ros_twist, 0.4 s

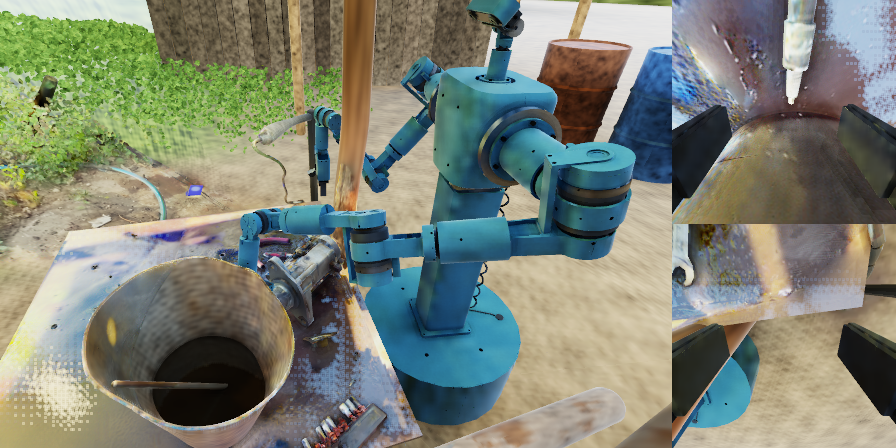R 384 -422 132, 1 -1 -100, 1 -100 1, 72. L 650 202 64, 18 26 -95, -83 56 -1, 72. Camera 476 858 835, -9 -82 -56, -99 11 0

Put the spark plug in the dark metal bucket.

right_twist: {linear: {x: 0.000, y: 0.000, z: 0.000}, angular: {x: 0.00, y: 0.00, z: 0.00}}
right_gripper: {position: 0.072}
left_twist: {linear: {x: 0.017, y: 0.016, z: -0.084}, angular: {x: -0.13, y: -0.03, z: -0.12}}
left_gripper: {position: 0.072}
